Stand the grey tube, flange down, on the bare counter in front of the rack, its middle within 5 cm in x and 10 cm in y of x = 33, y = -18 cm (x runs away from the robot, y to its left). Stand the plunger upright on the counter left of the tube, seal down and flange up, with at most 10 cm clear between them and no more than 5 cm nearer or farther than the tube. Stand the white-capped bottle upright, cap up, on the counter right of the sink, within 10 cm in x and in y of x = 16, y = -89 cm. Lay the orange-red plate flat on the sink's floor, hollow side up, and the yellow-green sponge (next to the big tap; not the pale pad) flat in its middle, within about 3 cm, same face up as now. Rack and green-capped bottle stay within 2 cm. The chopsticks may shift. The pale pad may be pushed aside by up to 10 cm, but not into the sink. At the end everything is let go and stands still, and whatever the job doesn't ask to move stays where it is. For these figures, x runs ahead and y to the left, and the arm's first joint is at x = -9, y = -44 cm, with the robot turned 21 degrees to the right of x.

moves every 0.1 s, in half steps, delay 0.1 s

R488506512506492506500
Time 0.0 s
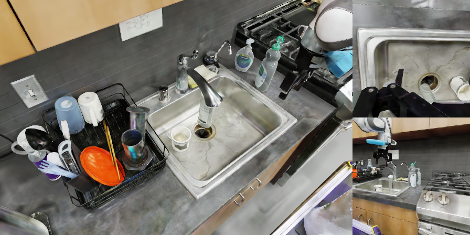C551 R590637380489599488424484437088e641546278

R474512523511484510500
R451524543521470520500
R430534559527460528500
R416542570530452533500
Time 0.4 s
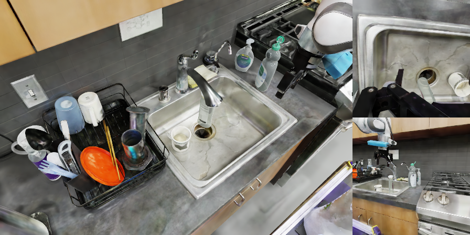C551 R586638384485599494431485430088e641546279

R410546575532448534500
R403548580531450532500
R395550582531450532500
R386552586529456529500
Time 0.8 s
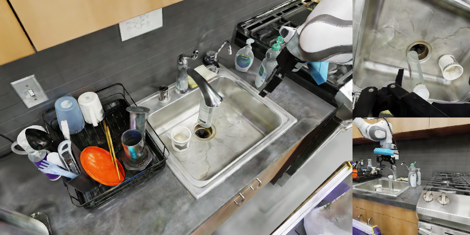C551 R573644394468595504453488413088e640545288

R377556591529458525500
R382552590525466518500
R389546591522470513500
R410536580519478507500
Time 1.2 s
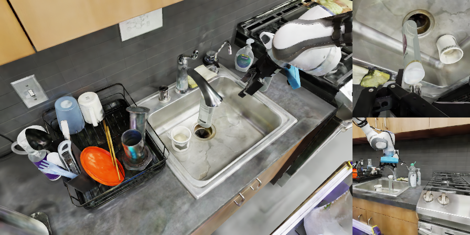C551 R557651402454589508470493405088e634543301

R429528571515482505500
R456516555513490502500
R477506540508494502500
R489498528505496501500
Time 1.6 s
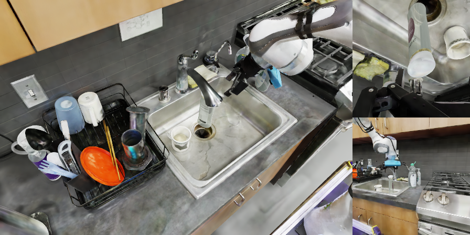C551 R545657410451586509480498402088e619544311

R495492519
R496490516
R494492513
R495494510
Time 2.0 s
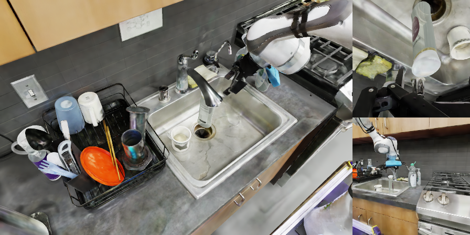C551 R545656412450586510481500402088e617544312

R496498505
hold
hold
hold
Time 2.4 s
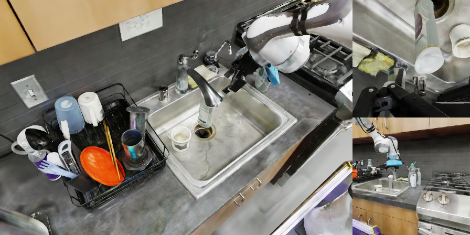C551 R544656413450586510481501402088e617544312

hold
hold
hold
hold
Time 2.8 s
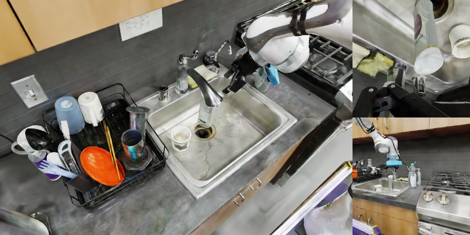C551 R544656413450586510481500402088e616544312

hold
R487522501501508506500
R475546501503516510500
R464574506505522511495
R460598508507524508495
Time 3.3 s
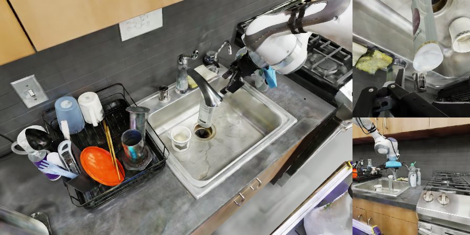C551 R541657413445583511478498403088e614545313

R462602511507520500500
R465598516506514494500
R468580524506510491500
R471566529506506491500
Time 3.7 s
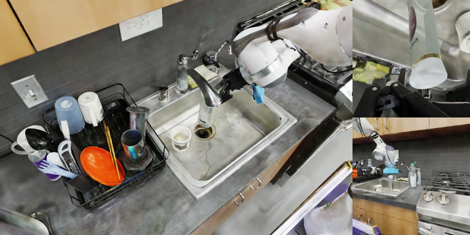C551 R534670412442580516470497405083e602548317

R485546525505506492460
R495530519505504492460
R504516514504504495460
R508508509502504496460
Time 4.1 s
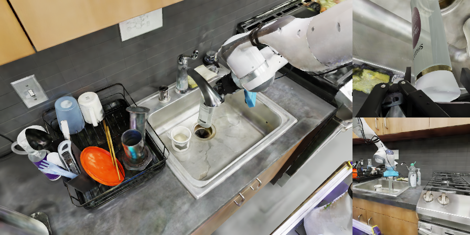C551 R530676415443580517469499405065e594552320

R510506505502504496460
R512506504502504496460
R510506505502504496460
R509506504502504496460
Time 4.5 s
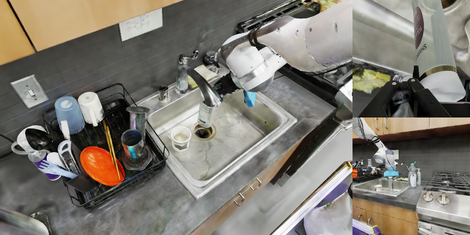C551 R530677415443580518469499405051e593552320

R517484501
R525462499
R547432488
R565400477
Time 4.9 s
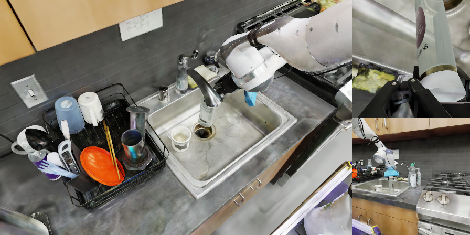C551 R532676417446582520468502405051e595551319

R586368457497500507490
R602348441497500511490
R610346424497500514490
R611350414495500515490
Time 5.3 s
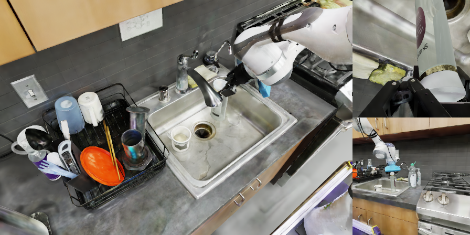C551 R544664417450584521467504406051e609546314

R597368413495498515490
R582384415496498512490
R558410423495496510490
R543430432494496509490
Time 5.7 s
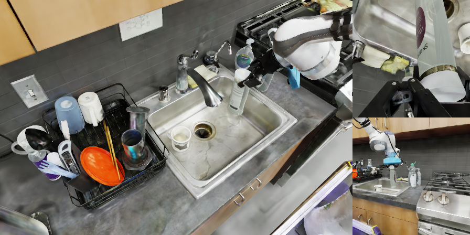C551 R560647411448582523466504406051e634543300

R521456445492496507490
R506474456493496504490
R498486466492496502490
R496492470491496501490
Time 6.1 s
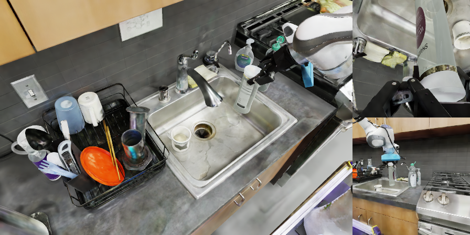C551 R565641407445581523466504406051e642545292

R496492474491496501490
R497492476492496502490
R498488480495498503490
R499488487
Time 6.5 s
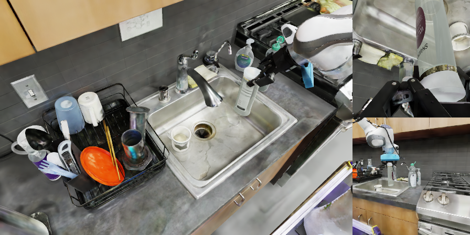C551 R564641405446581521467502406051e642545292

R502492492
R501498495
R503502498
R502504499
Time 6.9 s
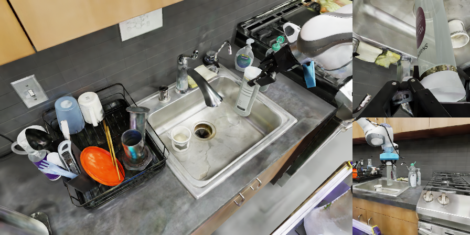C551 R564639403444581520467501405051e644545290

R501504502
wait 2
R498500504
R498500504
R498500504
R498500504
R498500504
R520500506
R545500508
R589500512500502500490
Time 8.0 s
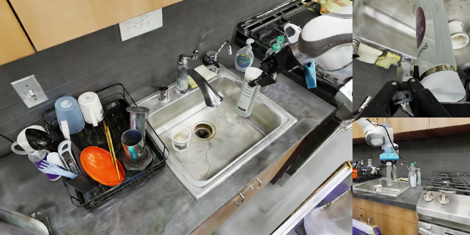C551 R566640403445581520467500406051e645546289

R625496513
R653492513501504502490
R665486510
R666484507502502503490
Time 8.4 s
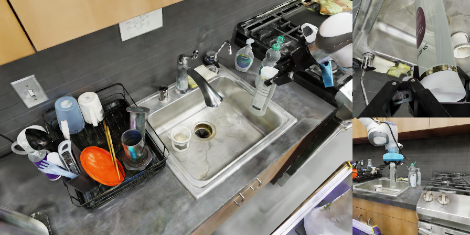C551 R583641406446582521464500407051e648547286

R661484508502502503490
R656486511
R653488513501502502490
R637492513
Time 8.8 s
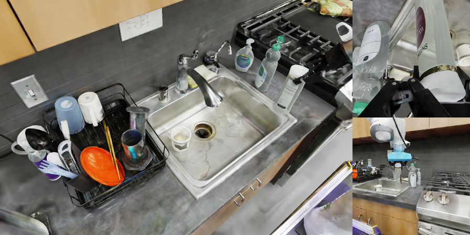C551 R609641408446581523461500408051e652549281

R621496515
R600504514
R585514514
R561520512
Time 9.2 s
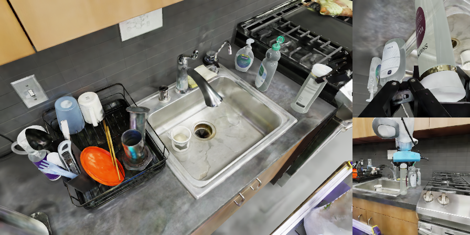C551 R628641409445580524460500409051e653550280

R541522510
R518522510
R503522510
R496514512
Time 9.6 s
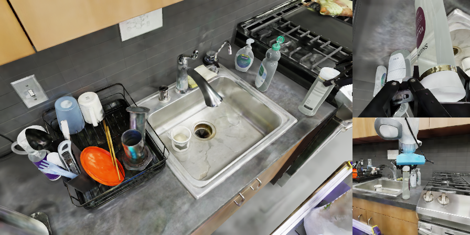C551 R635645409446581524460500408051e653549283

R495510510
R494510509
R495510508
R495510508
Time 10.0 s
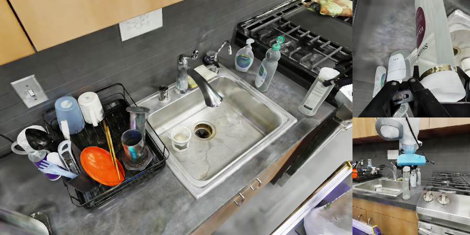C551 R635645409446581523460500408051e653549284

R495510508
R495510508
R496510505
R498510501
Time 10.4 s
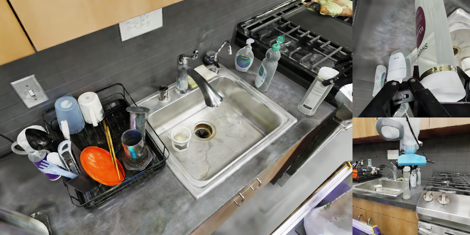C551 R635645410446581523461501408051e653549285

R499510498
R501510497
R502510496
R501510495
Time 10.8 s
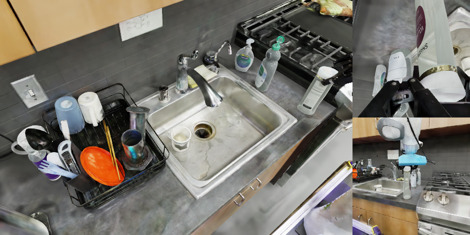C551 R635645411445581523462500408051e652548286

R501510495
R501510495
R501510495
R501510495
R501510495499502498524
R501510495499502498524
R501508495499502498524
R502506496499502498517
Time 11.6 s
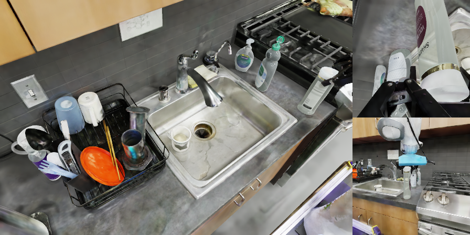C551 R635646411446581523462500408063e652548287

R514480492502502499512
R525454487
R537418475503502501511
R544386461501502502507
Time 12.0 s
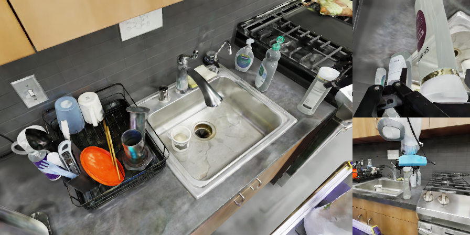C551 R636645411447582522461500408081e651548286

R508386444495504503507
R470398432492506502500
R415430418488508503500
R380458409484510500500
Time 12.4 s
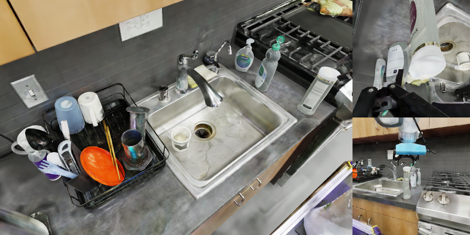C551 R636632406445581522461498408088e651550277

R356480400481512500500
R351490396481512500500
R353492397483514499500
R357490402486516499500
